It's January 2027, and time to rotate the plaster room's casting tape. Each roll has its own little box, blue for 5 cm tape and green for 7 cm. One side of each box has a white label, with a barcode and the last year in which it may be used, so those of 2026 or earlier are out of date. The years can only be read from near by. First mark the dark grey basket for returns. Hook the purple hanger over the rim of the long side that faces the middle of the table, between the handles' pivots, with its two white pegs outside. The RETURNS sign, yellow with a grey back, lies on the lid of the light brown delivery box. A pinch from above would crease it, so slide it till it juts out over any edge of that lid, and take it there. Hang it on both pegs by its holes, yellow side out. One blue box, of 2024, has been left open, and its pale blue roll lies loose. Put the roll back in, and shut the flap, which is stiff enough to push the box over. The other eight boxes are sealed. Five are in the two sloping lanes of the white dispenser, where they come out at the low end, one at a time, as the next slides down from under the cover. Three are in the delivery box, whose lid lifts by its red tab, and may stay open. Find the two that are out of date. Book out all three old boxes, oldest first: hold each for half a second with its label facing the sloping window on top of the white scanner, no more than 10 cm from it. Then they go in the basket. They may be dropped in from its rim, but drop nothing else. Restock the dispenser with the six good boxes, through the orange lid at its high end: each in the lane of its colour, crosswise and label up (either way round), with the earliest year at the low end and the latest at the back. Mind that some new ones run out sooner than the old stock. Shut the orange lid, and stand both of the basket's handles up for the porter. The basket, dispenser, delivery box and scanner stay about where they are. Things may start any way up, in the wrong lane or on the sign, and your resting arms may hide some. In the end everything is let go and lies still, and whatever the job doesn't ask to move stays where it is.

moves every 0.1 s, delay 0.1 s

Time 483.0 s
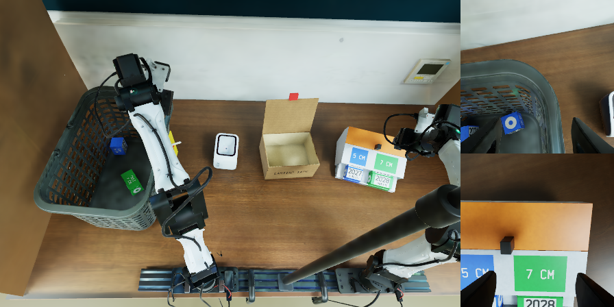C558 R654686378514582555597500474060 L457655392506571570599507485053

L507518506497494495500
L505518505497495496500
L505518505497495497500
L504517504498496498500
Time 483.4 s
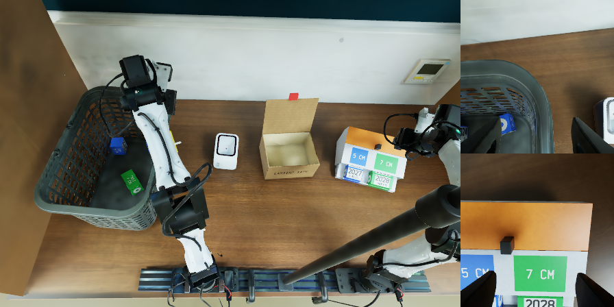C558 R654686378514582555597500474060 L459658394506571570599502489053

L503519502498497498500
L502518500498497499500
L502512499498498499500
L502506498
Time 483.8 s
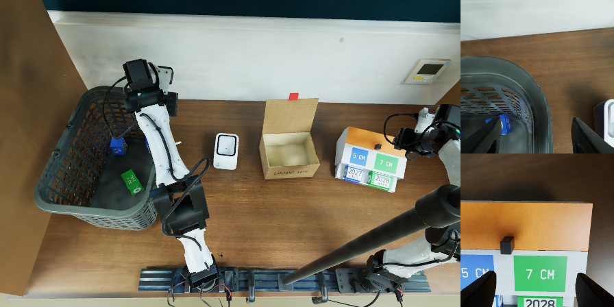C558 R654686378514582555597500474060 L459662395506572569600501490053

L502504498
L502504498
L502504498
L502504498
L502502499
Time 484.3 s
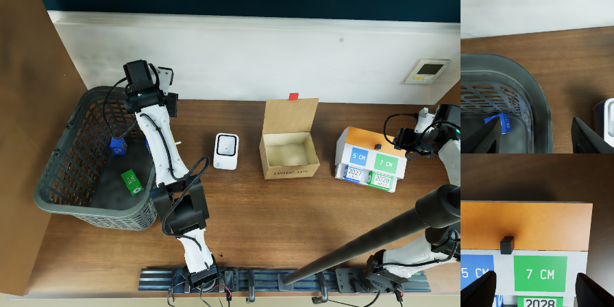C558 R654686378514582555597500474060 L459663395506572569600500491053

L502499499
L502497499
L501497499
L501496499
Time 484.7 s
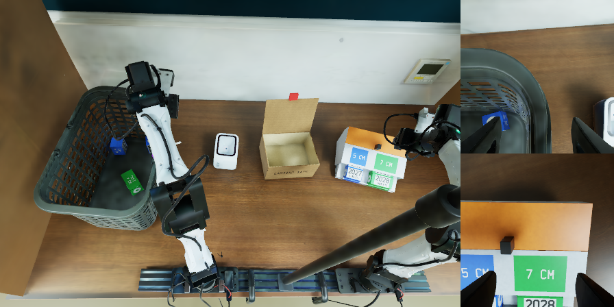C558 R654686378514582555597500474060 L459665395506573568600500492053

L501495499
L501496499
hold
hold
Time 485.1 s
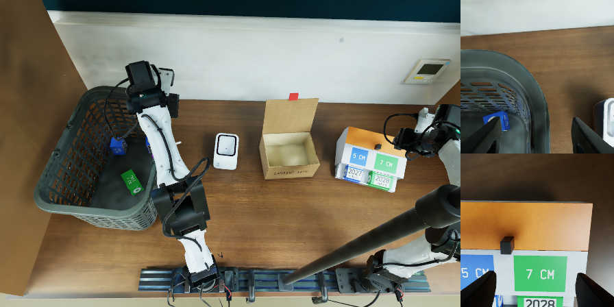C558 R654686378514582555597500474060 L459663394505572569600500492053

hold
hold
L500501500500500500462
L500501500500500500462
L500501500500500500482
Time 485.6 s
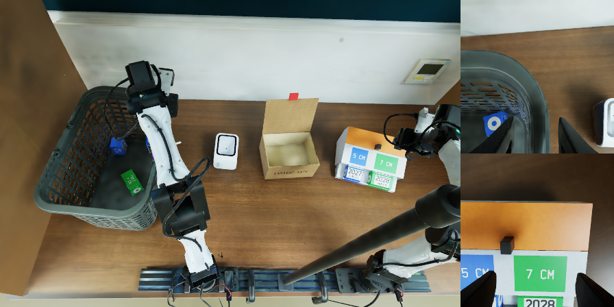C558 R654686378514582555597500474060 L459663394505572569600500492024

hold
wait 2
L500503500
L500506500
L500505500
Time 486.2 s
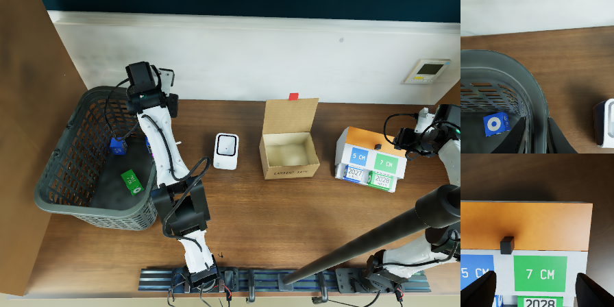C558 R654686378514582555597500474060 L459664395505572569600500492015

L500506499
L500506500
L500506499
L500506500
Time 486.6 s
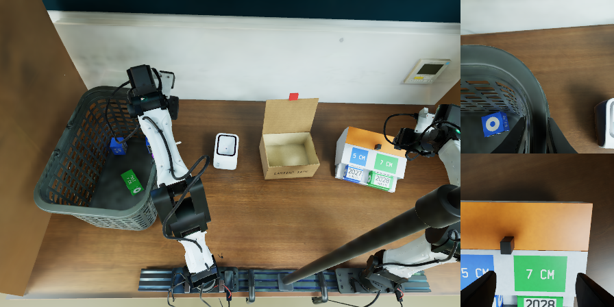C558 R654686378514582555597500474060 L459666395505572569600500492015

L500507500
L500505499
L500504499
L500504499
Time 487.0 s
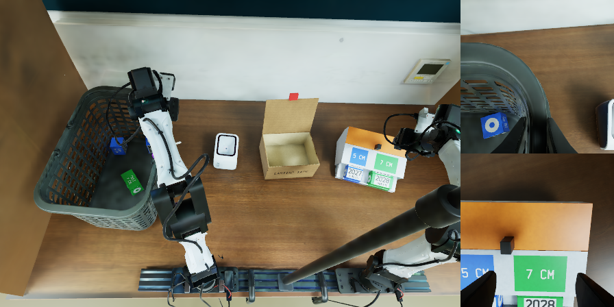C558 R654686378514582555597500474060 L459667395505572570600501492015

L500504499
L500504499
L499504500
L500504500
L500504500
L500504500
L499503500
L500503500
L500503500
L499503500
L499503500
L499503500
L500503500
L500503500
L500502500
L500500500
L500499500
L500498500
L499498500499500500495
L499497501500500500495
L499497502500500500495
L498498501500500500495
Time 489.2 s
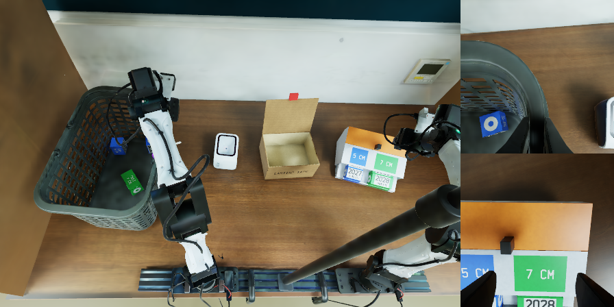C558 R654686378514582555597500474060 L460668394505572569600500492011

L498498501500499500495
L498497502500500501495
L498497502500500501506
L498497501
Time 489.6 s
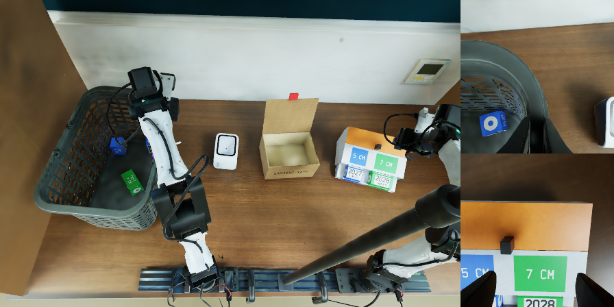C558 R654686378514582555597500474060 L460668394506572569600500492011

L499498501
L499498501
L499498501
L499498501
L500498501
L499498501
L500498501
L500498501
L500498501
L500498501
L500498501
L500498501
hold
L500495502
L501491502
L501487502
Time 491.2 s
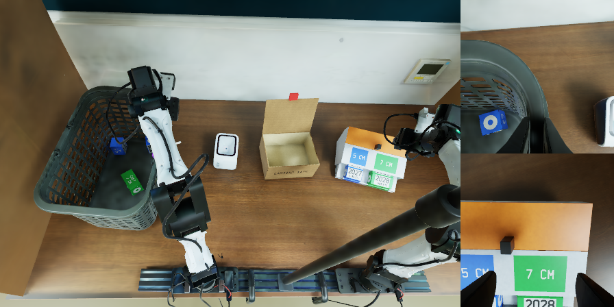C558 R654686378514582555597500474060 L460668394506573568600500492011

L501484502
L501480501503500500500
L502477500504500500500
L501474498505500500500
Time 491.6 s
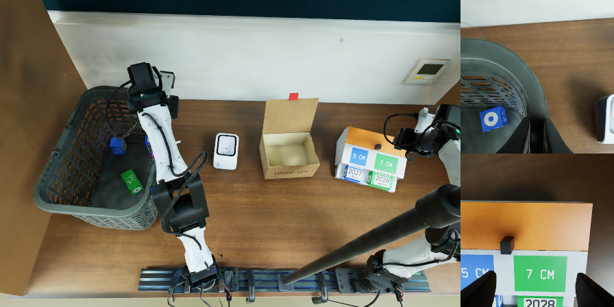C558 R654686378514582555597500474060 L459667395505575565600500493011

L499471497505499501500
L500469496506500501500
L500470496505500500500
L501476496505500500500
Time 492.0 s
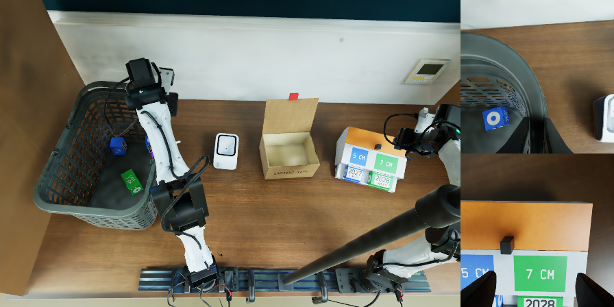C558 R654686378514582555597500474060 L459663394505575566600500493011

L501481498505500500500
L501485498504500500500
L501485498504500500500
L501485498504500500500
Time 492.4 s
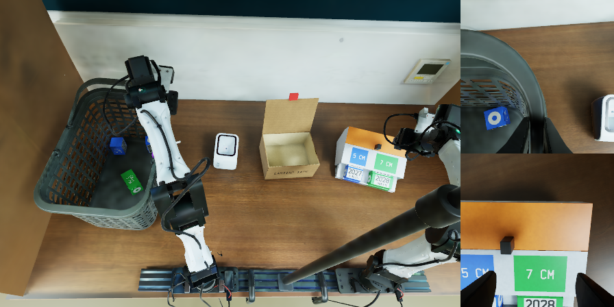C558 R654686378514582555597500474060 L459662394505575566600500492011

L501485498504500500500
L501486498504500500500
L501487498504500500500
L501488498504500500500
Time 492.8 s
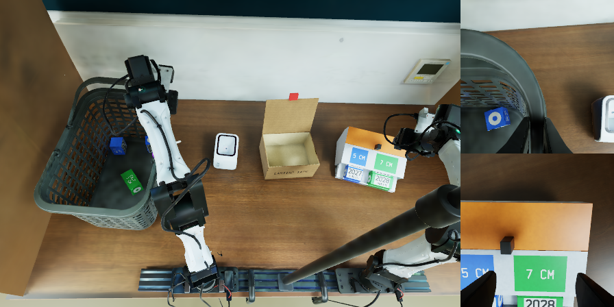C558 R654686378514582555597500474060 L459661394505575566600500492011

L501488498504500500500
L501488498503500500500
L501490498
L501492499
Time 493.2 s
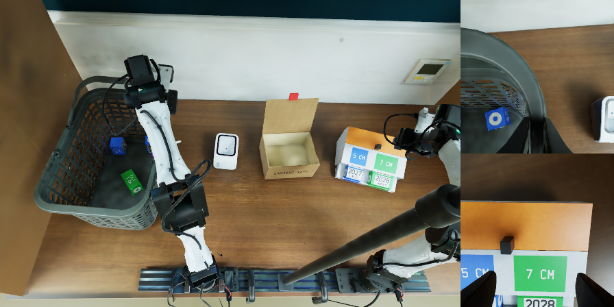C558 R654686378514582555597500474060 L459660394505574567600500493011

L502494499
L502495499
L501497500
hold
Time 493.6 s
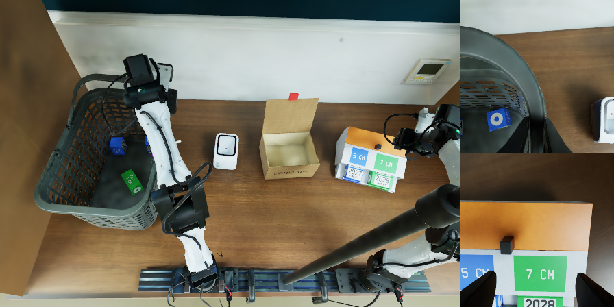C558 R654686378514582555597500474060 L459659393504573568600501493011

hold
hold
L501502501
L501502501
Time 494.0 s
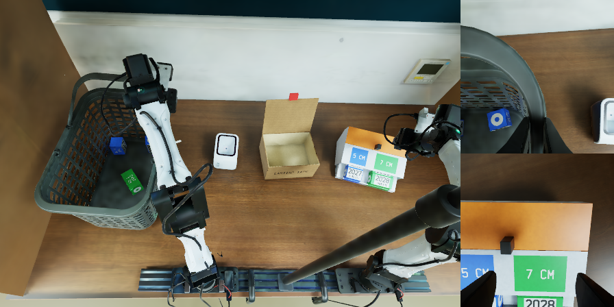C558 R654686378514582555597500474060 L459658393504573568600501493011

L502502501
L501502501
L501502501
L501502501
L501501501
L501502501500501500516
L501502500500501500516
L500506499498500500509
L498513499496499499500
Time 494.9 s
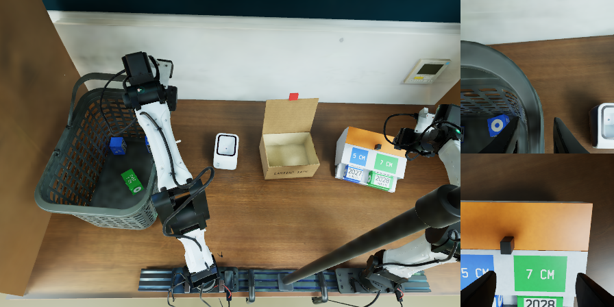C558 R654686378514582555597500474060 L460654394505570571600501492025

L497516500495499499500
L497516500495499500500
L498508497496499500500
L497499494496498500500
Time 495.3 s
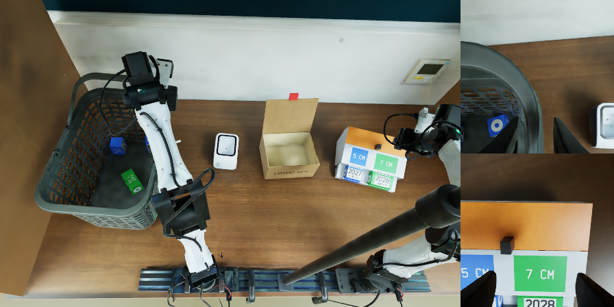C558 R654686378514582555597500474060 L460654394505570571600501492026

L500492498498495501500
L502486505501492503500
L503492509501485504495
L506495513501480505495
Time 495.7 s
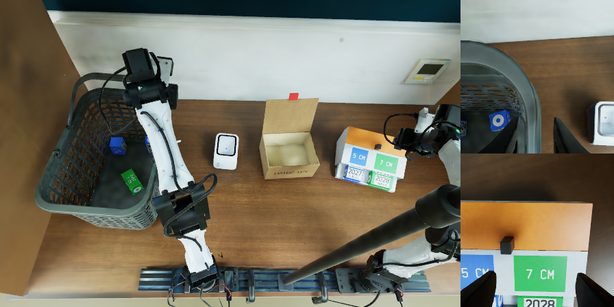C558 R654686378514582555597500474060 L461651392502571571600502495025

L503496513503475506492
L499498510504471506492
L495502505504469506492
L494503501504468506494
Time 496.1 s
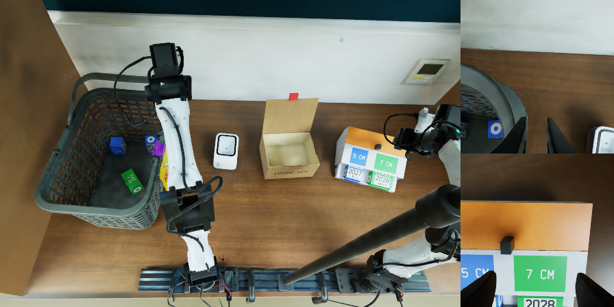C558 R654686378514582555597500474060 L466650399486567573599506513014

L492501498505468507495
L491500496507468508500
L490501495508468508500
L490503493508469508500
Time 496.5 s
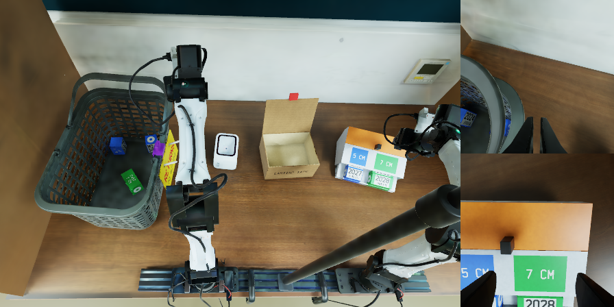C558 R654686378514582555597500474060 L468650401464561570592511538006

L491503493509469508495
L491506493509469509495
L492510494509470509500
L492517495509470510500
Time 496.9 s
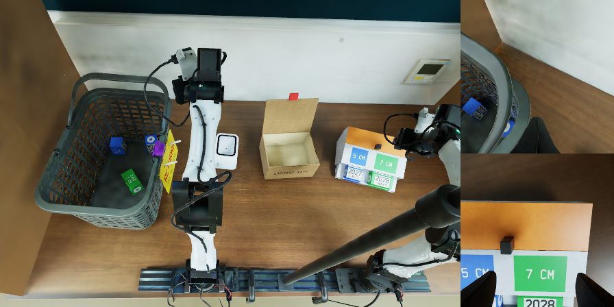C558 R654686378514582555597500474060 L469649401446552566581510558000

L492525496508471510500
L494527496509471511500
L494527495509473511500
L495526495509475511500
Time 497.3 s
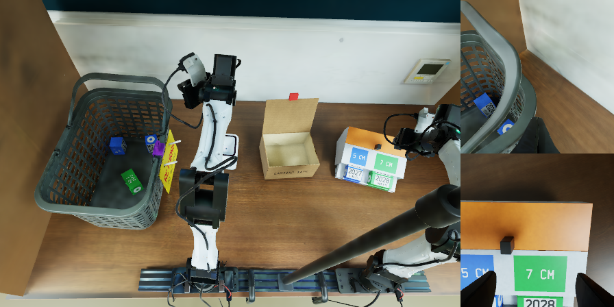C558 R654686378514582555597500474060 L469653401426540554561507579000

L495522494508479510500
L495519495507483509500
L496517495505486508500
L497518495503488507500
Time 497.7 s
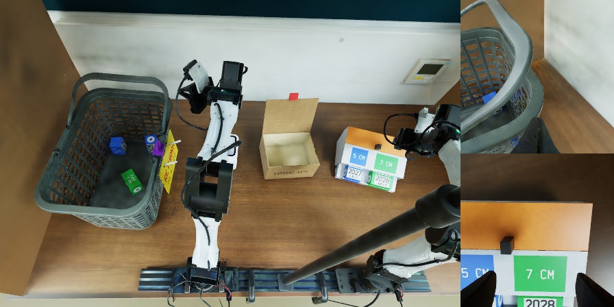C558 R654686378514582555597500474060 L468657401415530544546502589000

L499519496503489507500
L500520497502490507500
L500519497502491507500
L500516497500493506500
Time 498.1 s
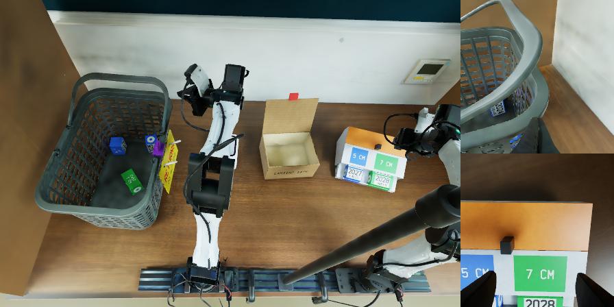C558 R654686378514582555597500474060 L468660401411526538539499592000

L500513497499495505500
L501511497498496505500
L501511497497497504500
L501512498497497504500
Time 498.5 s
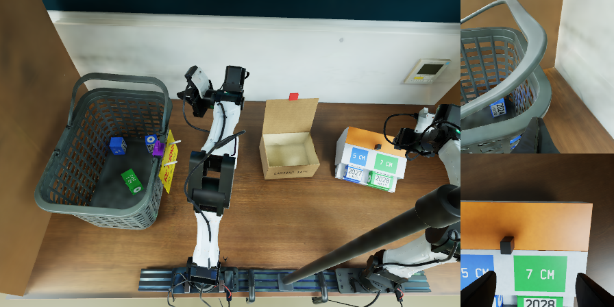C558 R654686378514582555597500474060 L467660401410524536536497593000

L502512498497497504500
L501511498497498504500
L500508498497498502500
L500502499
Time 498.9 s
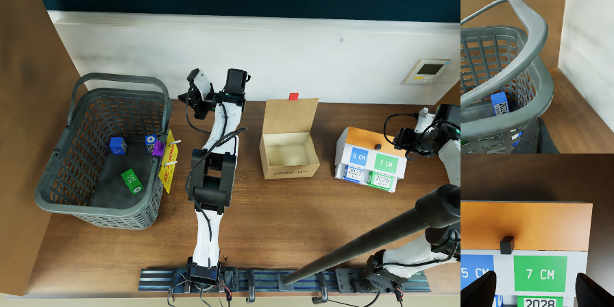C558 R654686378514582555597500474060 L468663401409522534535499594000

hold
L500493503504500500500
L500490502504500500500
L500493500
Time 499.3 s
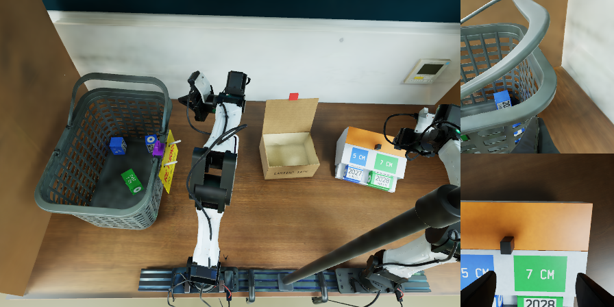C558 R654686378514582555597500474060 L468665400408521532533501594000

L500494499
L500495499
L500496499
L500496499
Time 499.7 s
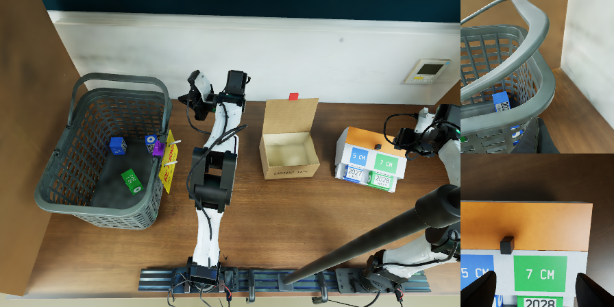C558 R654686378514582555597500474060 L468665401408521532533500594000

L500496499
L494497499
L487497500
L483498500
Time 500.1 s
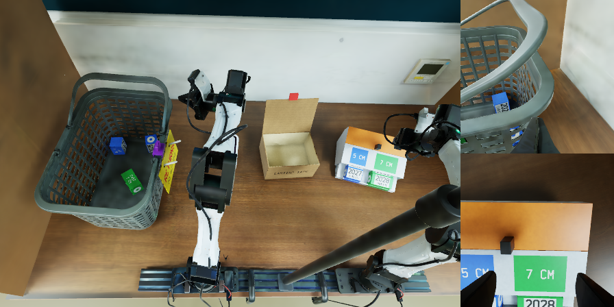C558 R654686378514582555597500474060 L468664402408520533534499594000

L481503498496500500500
L476506499496500499500
L475507501496500499500
L474508501496501498500
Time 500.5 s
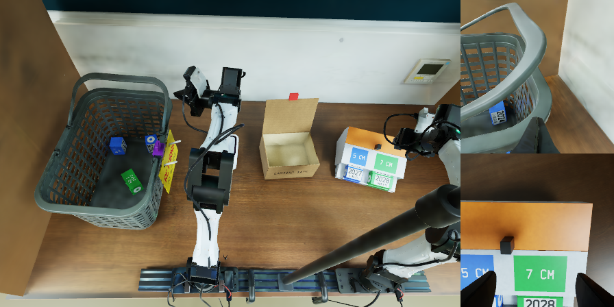C558 R654686378514582555597500474060 L464662403407518533533497594000

L474508502496502498500
L481509501495502498500
L489509499495502499500
L491498497497502498500
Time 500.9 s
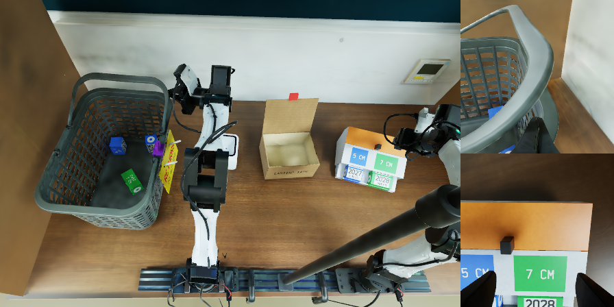C558 R654686378514582555597500474060 L457662404407519532532499595000

L489488496498502498500
L488475490
L488461486
L490453479504501498500
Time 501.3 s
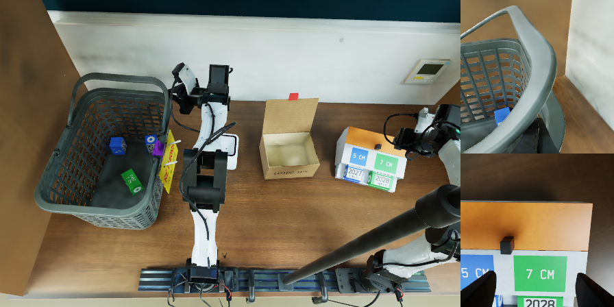C558 R654686378514582555597500474060 L456660403407521532533505594000

L491452474505500498500
L491456467504499499500
L490460463505499499500
L490467459504499499500
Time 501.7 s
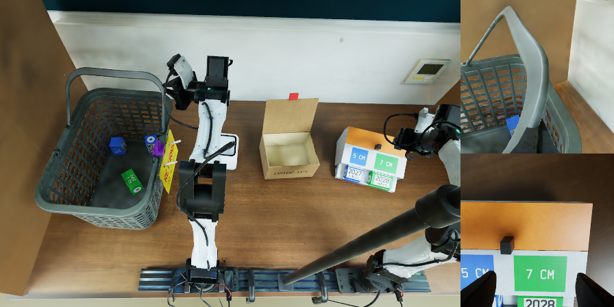C558 R654686378514582555597500474060 L456647396408521533535503594000

L490477455
L490490457
L490499461
L491506474497498500500
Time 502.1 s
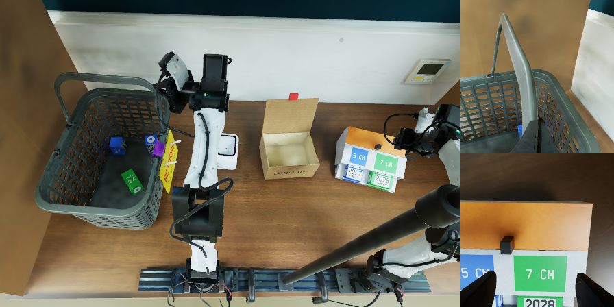C558 R654686378514582555597500474060 L455636384408520535535498594000

L492509486497499499500
L492512494496499499500
L493513496496499499500
L493513496497499499500
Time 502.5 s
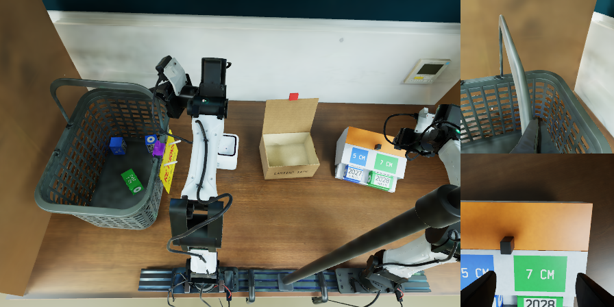C558 R654686378514582555597500474060 L454634378408520535535498594000

L502511498497499499500
L511506500
L517499503
L516494507506500500500
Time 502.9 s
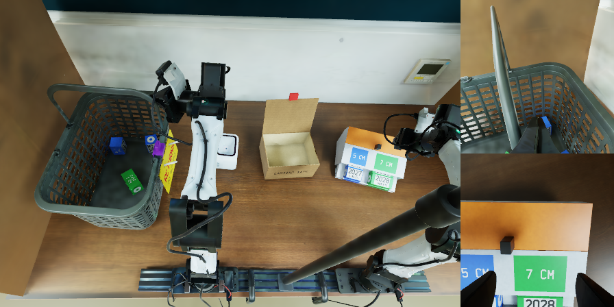C558 R654686378514582555597500474060 L454638376408522532534505594000

L515495509506500500500
L514498508504499500500
L514497509504499500500
L514497510506499500500
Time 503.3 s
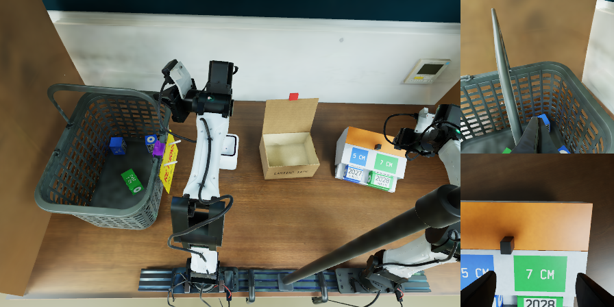C558 R654686378514582555597500474060 L458636376408522532534505594000

L513497509506499500500
L513497508505500500500
L513497508505500500500
L510498508504500500500
